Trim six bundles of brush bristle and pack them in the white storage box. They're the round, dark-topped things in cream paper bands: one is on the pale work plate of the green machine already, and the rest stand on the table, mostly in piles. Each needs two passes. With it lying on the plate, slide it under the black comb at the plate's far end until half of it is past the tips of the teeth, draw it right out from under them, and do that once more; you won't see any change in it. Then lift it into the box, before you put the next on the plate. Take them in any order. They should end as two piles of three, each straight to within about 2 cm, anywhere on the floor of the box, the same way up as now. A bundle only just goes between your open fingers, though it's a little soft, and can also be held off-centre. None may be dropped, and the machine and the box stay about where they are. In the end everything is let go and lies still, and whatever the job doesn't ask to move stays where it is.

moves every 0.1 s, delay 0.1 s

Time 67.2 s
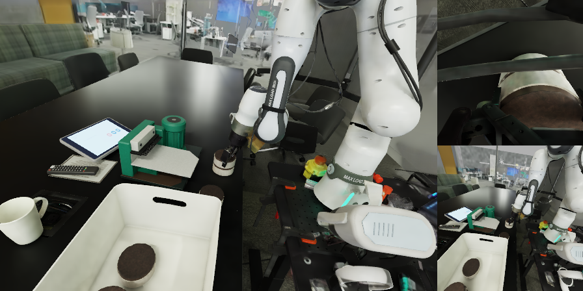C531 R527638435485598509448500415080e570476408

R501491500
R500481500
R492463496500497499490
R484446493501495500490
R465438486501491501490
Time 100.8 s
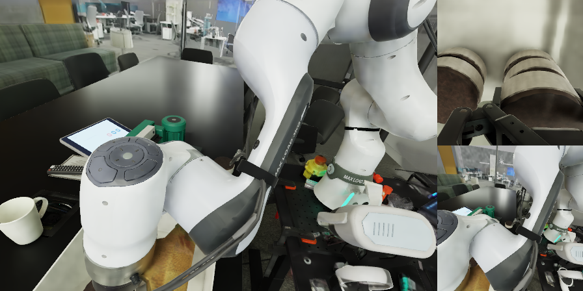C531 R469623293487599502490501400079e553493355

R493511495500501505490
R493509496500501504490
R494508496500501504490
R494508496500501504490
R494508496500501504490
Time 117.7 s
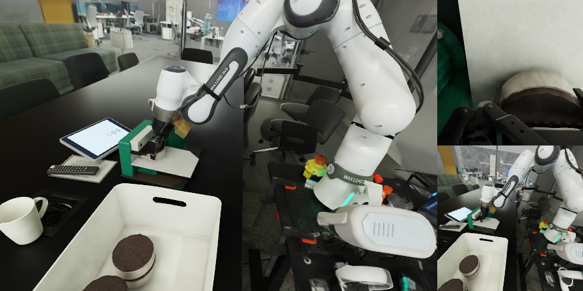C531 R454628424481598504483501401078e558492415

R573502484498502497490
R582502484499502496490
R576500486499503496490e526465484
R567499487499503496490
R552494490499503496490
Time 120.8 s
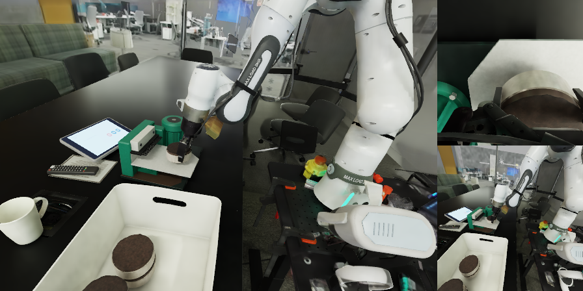C531 R480622417483599502482499402078e571476409

R497438455
R500438440502498500490
R503449427503497500490
R504460422503498500490
R503472418
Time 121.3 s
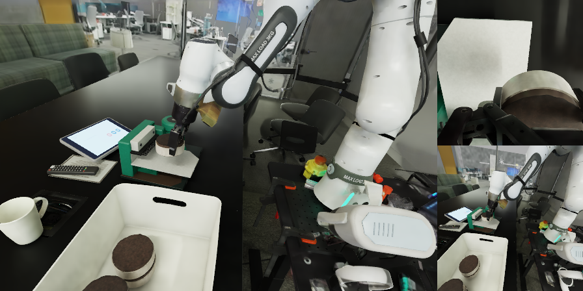C531 R476603396483599501486498401078e578468399

R500479417502501500490
R498483417
R494485418501501500490
R490489419
R486494419502501501490
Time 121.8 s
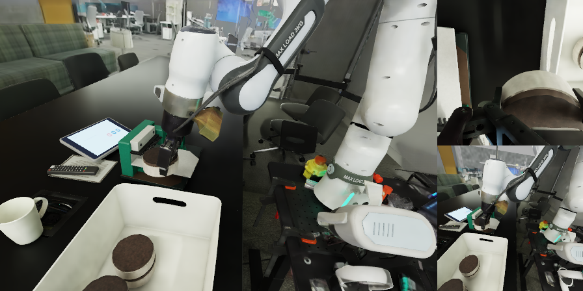C531 R476596362484599500489499401078e579466387

R484509420
R483524420501501501490e457526481
R482547431e446535481
R482564442500501500490
R483570460
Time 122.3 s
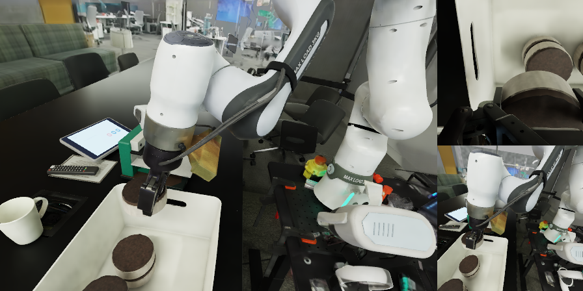C531 R475600332484599502491500400078e571471380

R482570473
R482558484
R483546490499501503490
R486531493499501504490
R488520495499501504490
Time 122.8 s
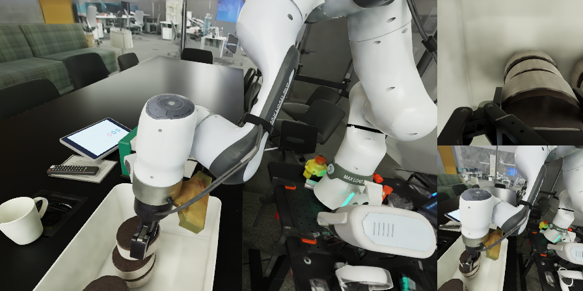C531 R473621324487599502491501400078e556483376

R490513495500501504490
R491510496500501504490
R492507496500501504490
R492506496499501504490
R493505496499501504490
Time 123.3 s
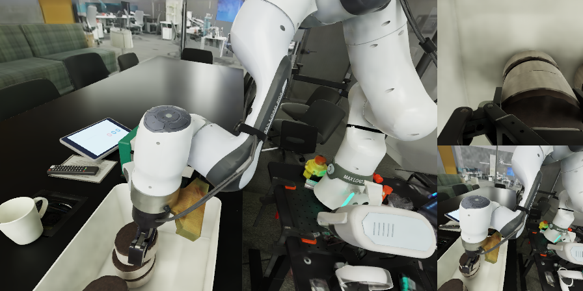C531 R472625324486599502491501400078e553486375

R493505496499501504490
R493505496499501503490
R494505496499501503490
R495505497
R497504498
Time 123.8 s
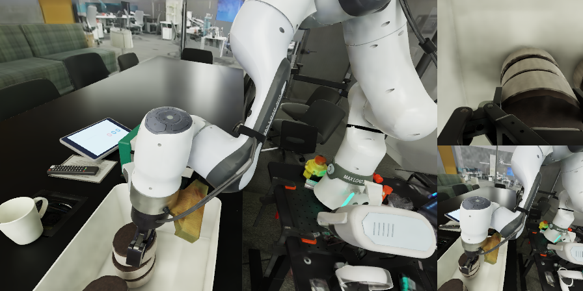C531 R471626323484599502490500400078e553487375

R498502499
hold
hold
hold
hold
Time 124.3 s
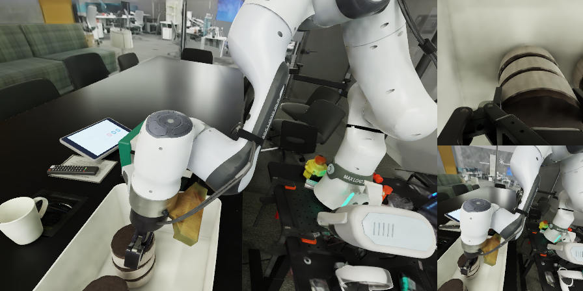C531 R470626323483599501490500401078e552487374

hold
hold
R501499501500500500514
R501499501500500500511
R501499501500500500511
R501499501500500500506
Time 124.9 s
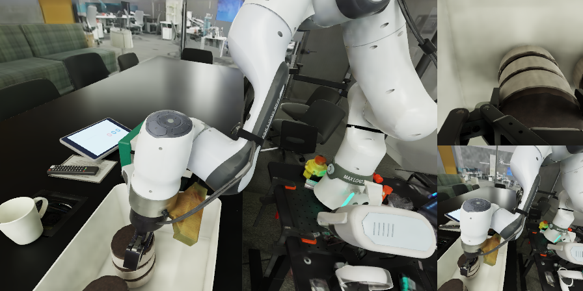C531 R470626323483599501490500401089e553487374

hold
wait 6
R503490501
R505480500
R509460500
R515442500
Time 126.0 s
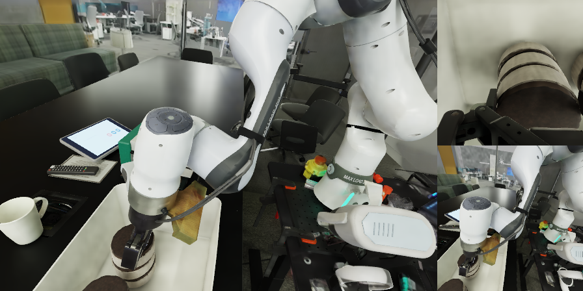C531 R469624322482598501490499401089e554486375

R521428502
R525420504502499497500
R526428506503499497500
R526438507503499497500
R523458507503499497500
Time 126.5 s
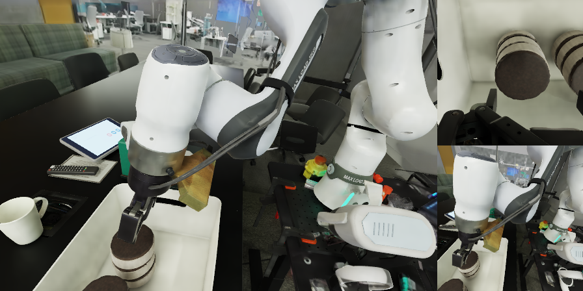C531 R472598321480598500488498401089e567474377

R519473506502499496500
R515487505501498496500
R512496503500498496500
R509500502500499496500
R508501501500499496500
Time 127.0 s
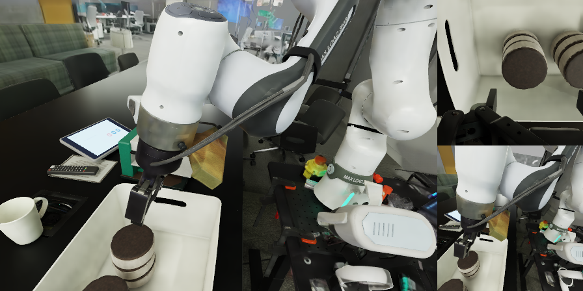C531 R475589322480598502489500401089e575468376

R508500500500499496500
R507500499500499496500
R506500500500499497500
R503499500
hold
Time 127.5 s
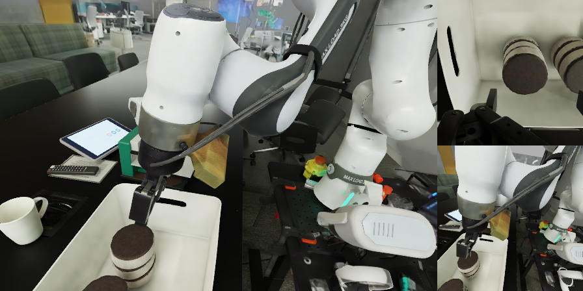C531 R477589322483598502489500401089e576468377

hold
hold
hold
hold
hold
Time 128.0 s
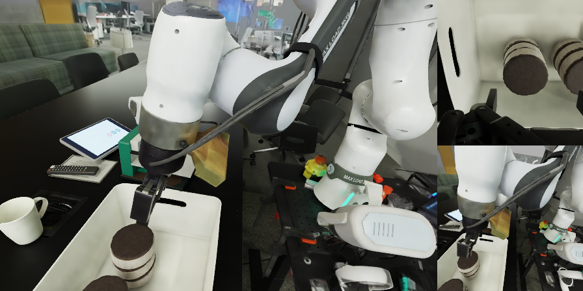C531 R477589322483599502490500401089e576468377

hold
hold
hold
hold
hold
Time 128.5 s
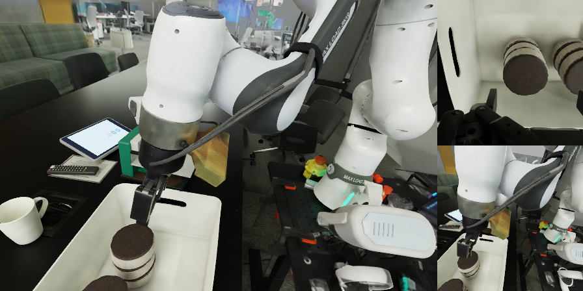C531 R477589322483599502490500401089e576468377

hold
hold
hold
hold
hold
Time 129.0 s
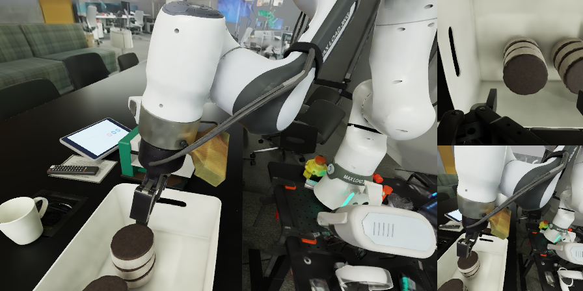C531 R477589322483599502490500401089e576468377

done
